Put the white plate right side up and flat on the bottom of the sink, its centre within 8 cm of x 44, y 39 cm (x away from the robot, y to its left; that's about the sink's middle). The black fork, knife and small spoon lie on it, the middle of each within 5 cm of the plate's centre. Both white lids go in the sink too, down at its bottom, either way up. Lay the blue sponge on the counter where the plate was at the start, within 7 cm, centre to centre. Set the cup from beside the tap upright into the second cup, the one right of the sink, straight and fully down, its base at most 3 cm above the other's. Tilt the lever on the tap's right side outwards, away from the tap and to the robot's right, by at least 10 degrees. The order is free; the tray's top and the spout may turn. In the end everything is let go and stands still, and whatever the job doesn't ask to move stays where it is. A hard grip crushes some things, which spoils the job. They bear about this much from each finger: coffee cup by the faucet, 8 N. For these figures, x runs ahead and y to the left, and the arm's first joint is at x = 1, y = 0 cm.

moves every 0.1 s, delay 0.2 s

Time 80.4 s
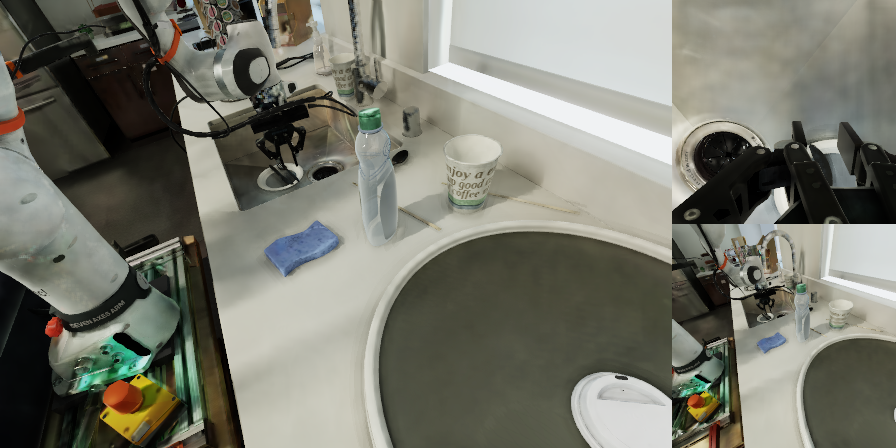C542 R451619442502600495402501479030e413475367

R530476468495524501500
R531476471495524502500
R532476474496524502500
R533476476496524502500
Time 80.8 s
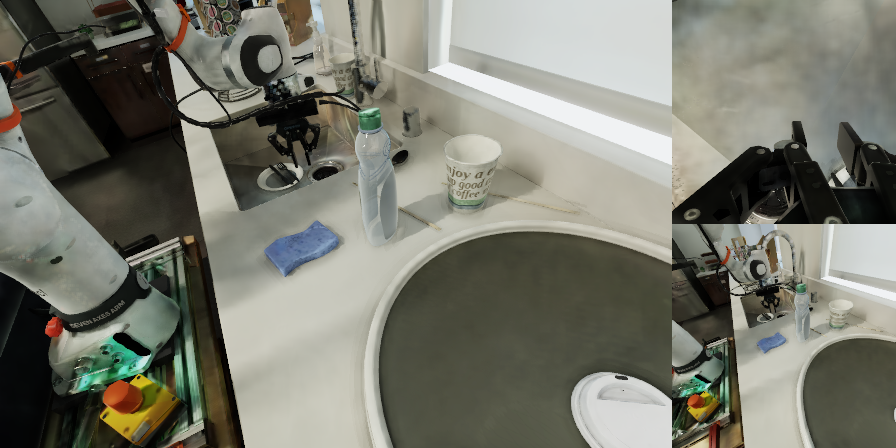C542 R462614433501600491400501499030e413473363

R533476477496524502500
R533476478495524502500
R532476479496524503500
R532476479496524503500
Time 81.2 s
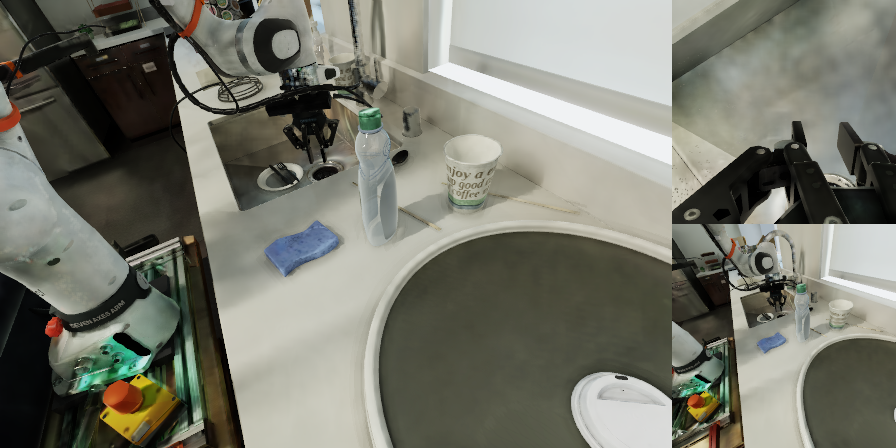C542 R472609427499599488401501517030e415472360

R532476479496524503500
R532477479496524504500
R532477480496524504500
R532479480497524504500
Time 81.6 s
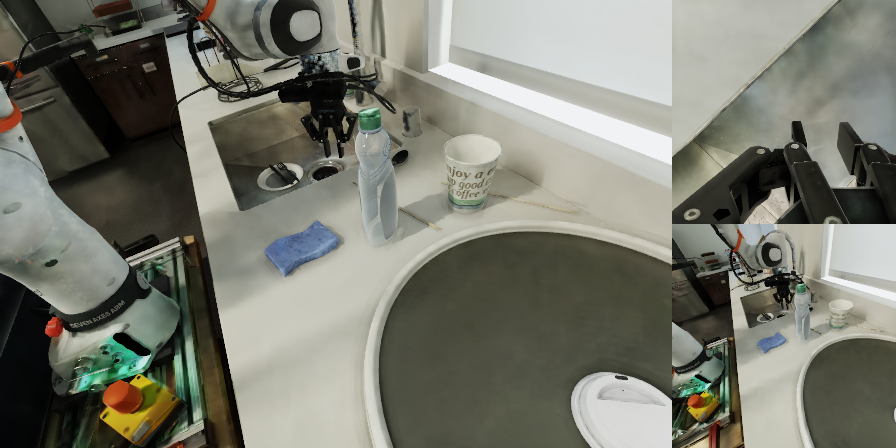C542 R485602419496599485408502539030e417472358

R532482480497524504500
R533486478497521505500
R533488477497517505500
R531493479498512504500
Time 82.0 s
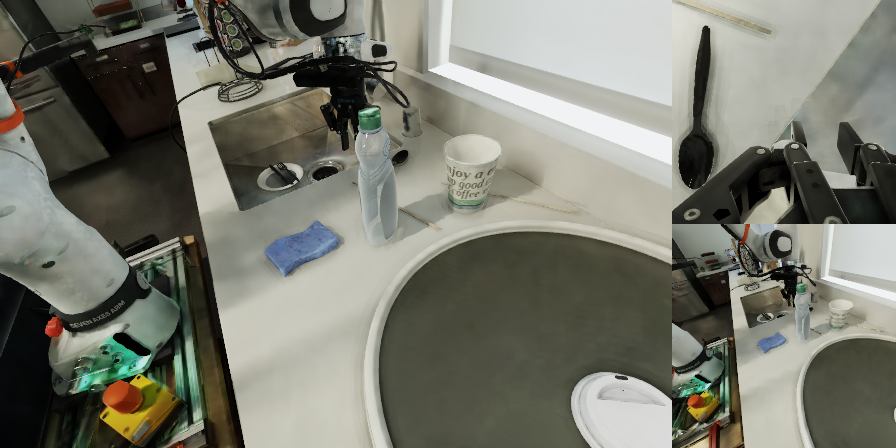C542 R496596412491598485417502556030e420473356

R527496482499508503500
R521499486499505503500
R512499492500503504500
R510500494500502504500
